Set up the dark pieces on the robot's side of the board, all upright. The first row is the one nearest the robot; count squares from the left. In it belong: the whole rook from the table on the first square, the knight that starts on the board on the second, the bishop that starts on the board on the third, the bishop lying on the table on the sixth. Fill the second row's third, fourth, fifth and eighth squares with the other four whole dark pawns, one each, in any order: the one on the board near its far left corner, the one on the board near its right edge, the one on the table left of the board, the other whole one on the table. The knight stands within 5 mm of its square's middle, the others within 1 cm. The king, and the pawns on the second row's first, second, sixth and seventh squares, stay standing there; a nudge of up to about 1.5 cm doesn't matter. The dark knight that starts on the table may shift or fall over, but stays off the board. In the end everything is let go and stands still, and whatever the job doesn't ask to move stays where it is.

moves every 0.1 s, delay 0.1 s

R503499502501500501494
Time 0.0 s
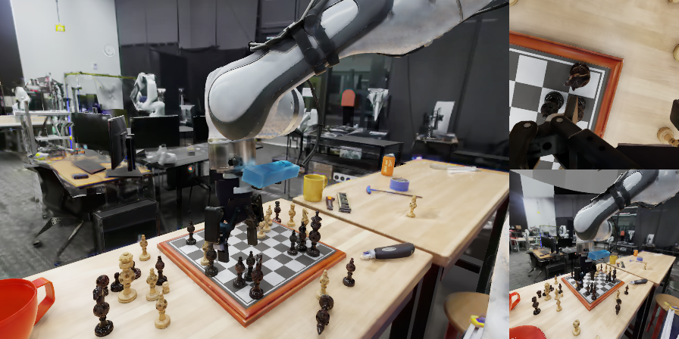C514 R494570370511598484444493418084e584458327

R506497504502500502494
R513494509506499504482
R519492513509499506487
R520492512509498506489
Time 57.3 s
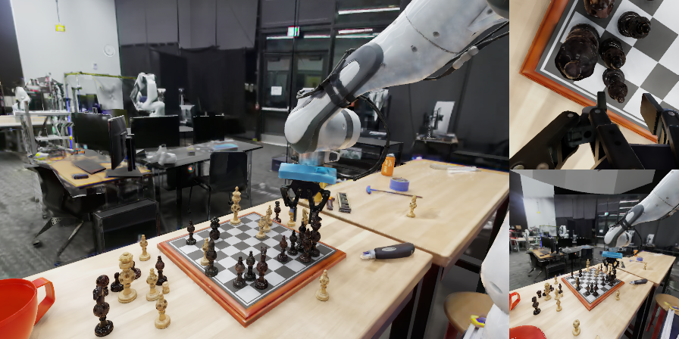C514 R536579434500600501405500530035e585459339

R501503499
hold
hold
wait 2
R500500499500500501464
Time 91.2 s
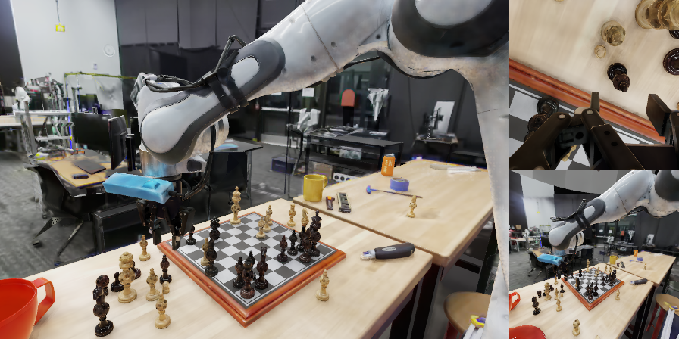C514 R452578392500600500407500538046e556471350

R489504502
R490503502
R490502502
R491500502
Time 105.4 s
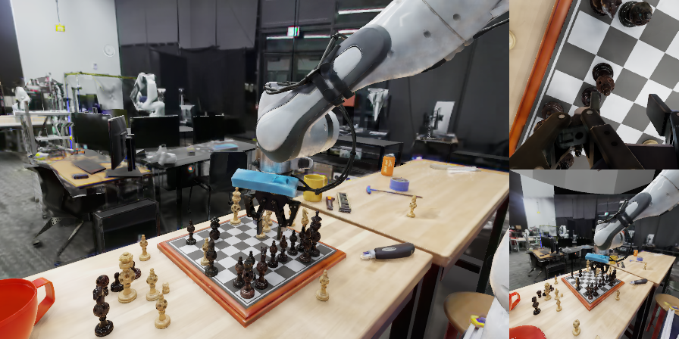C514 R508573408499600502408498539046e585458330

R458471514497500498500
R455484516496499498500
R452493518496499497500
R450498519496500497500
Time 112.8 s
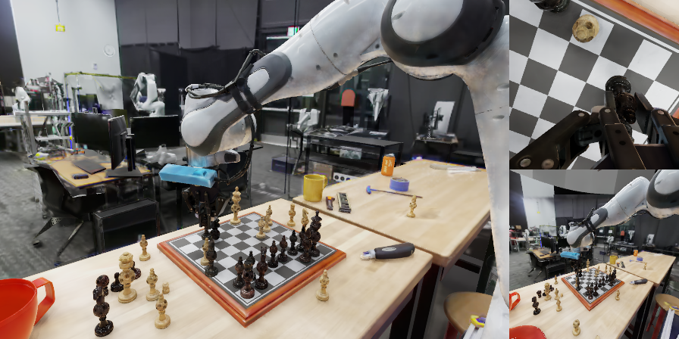C514 R472579420503600501408502540021e561470354

R543496469498499502490
R543496469499498502490
R540496471499498503490
R540497471499497503490
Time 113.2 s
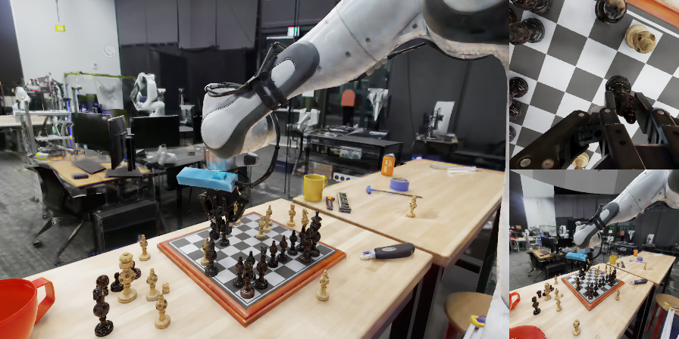C514 R485579412503600501409502541021e570464346

R540497471499497503490
R531497477499497502490
R529499479499497502490
R525500482499497503490
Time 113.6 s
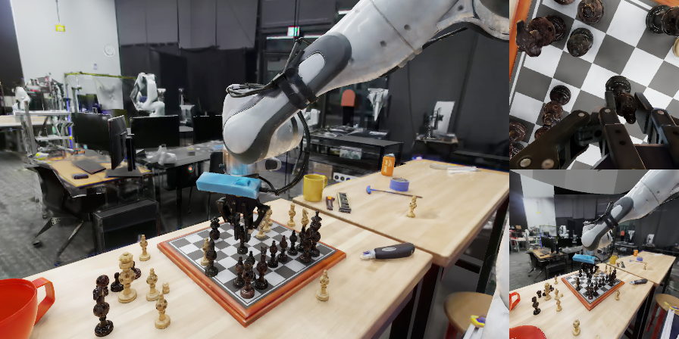C514 R496579405503600500409503541021e577460338

R520501486499497503490
R517502489499498503490
R513502491500498503490
R510502493500498503490
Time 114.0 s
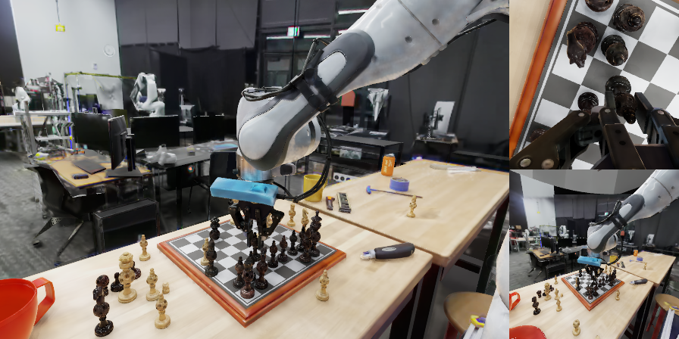C514 R503581400503600500409502541021e581459333

R506501495499497503490
R503501497499497502490
R501502499499497502490
R499503500499497502490
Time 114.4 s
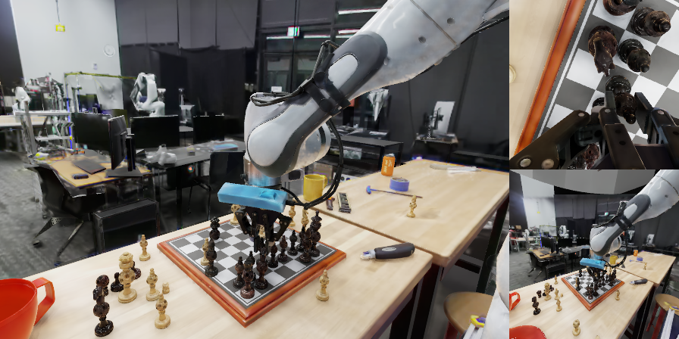C514 R506582398503600500409502541021e583458330

R498503501499497503490
R497503502499497503490
R496502502499498502490
R495500503499498502490
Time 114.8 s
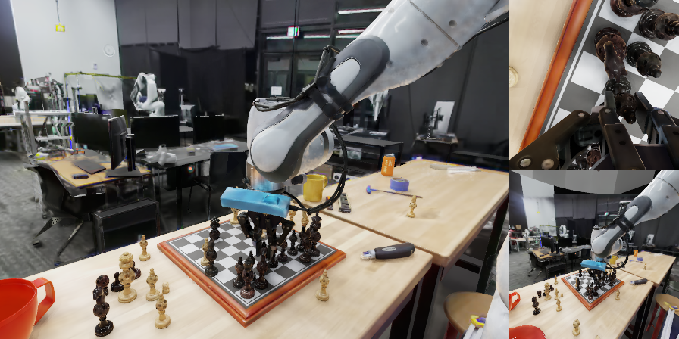C514 R508585397502600500409502541021e583458330

R494499504499498502490
R493498504499498502490
R493497504499498502490
R493497504499498502490
R493497505499498502490
R494497504499498502490
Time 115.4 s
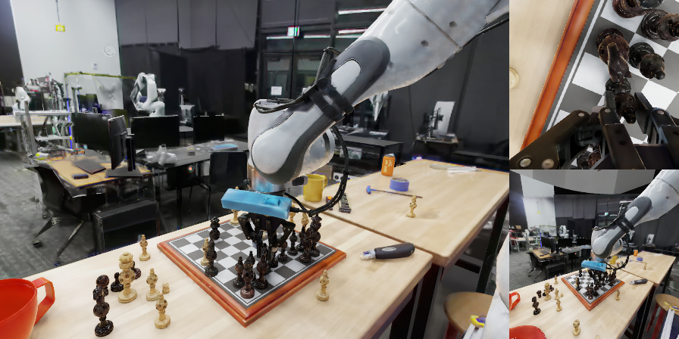C514 R508585397502600500409502540021e583458330

R494498504
R495498503
R495499502
R497500501
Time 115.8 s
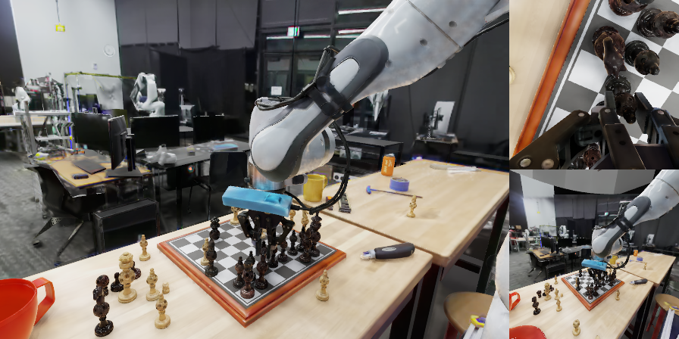C514 R507584398500600500408500539021e583458330

R498501500
R499502499
R500502499
hold
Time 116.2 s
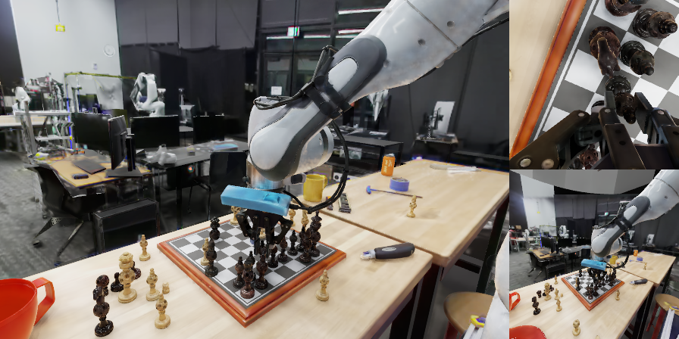C514 R506584398500600500408500539021e583458331

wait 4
R501501500
R500504500
R500504500
R500503500
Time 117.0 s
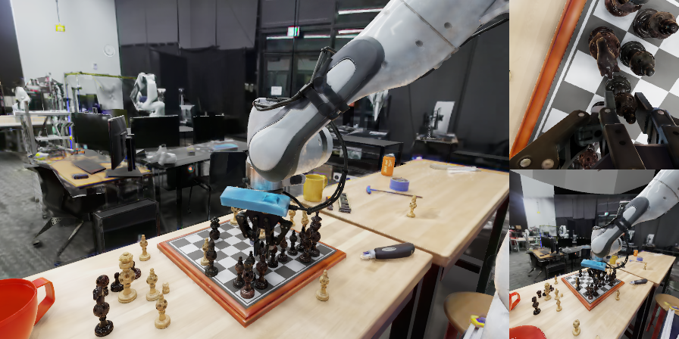C514 R506585398500600499408501539021e582458331

R500502500501500500526
R500501501501500500526
R500500501501500500526
R500500501501500500518
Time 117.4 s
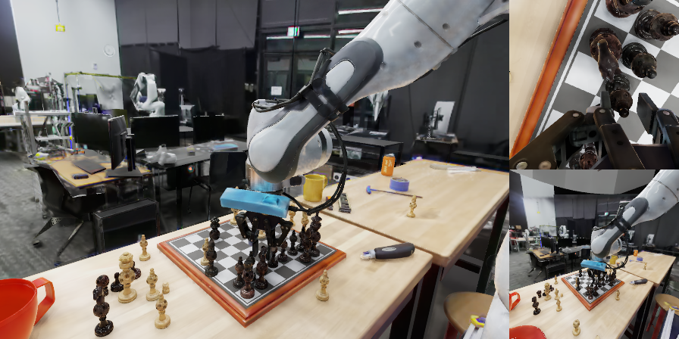C514 R506585398501600499408501539038e582458332

R500500501501500500509
hold
hold
hold
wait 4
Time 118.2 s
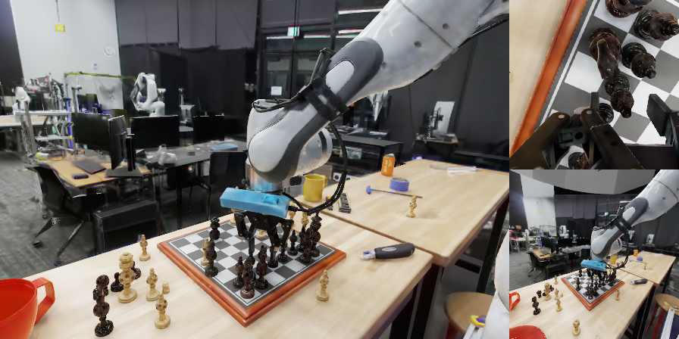C514 R506585398501600499408501539047e582458332

R500497501
R500494500
R499484500
R498473499
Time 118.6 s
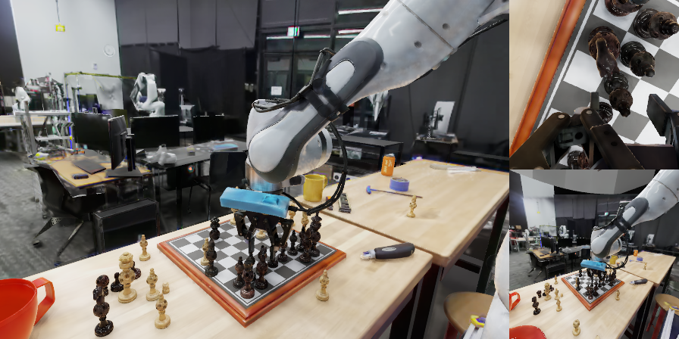C514 R506585398500600500408500538047e583458331

R492460497
R487450494
R475449491
R465453488
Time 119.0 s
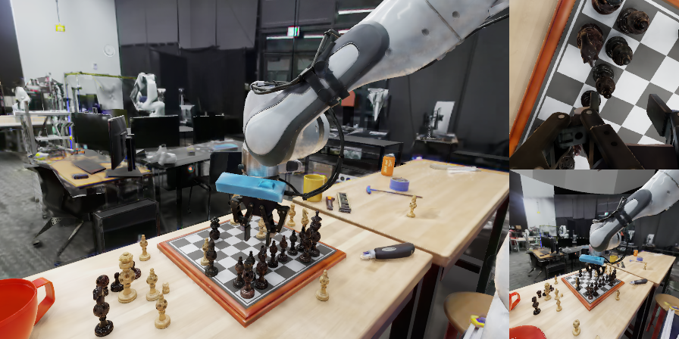C514 R502573400499600502408499538047e584458329

R458466486497501499500
R456478486497501498500
R467490488496501498500
R470498491496501497500
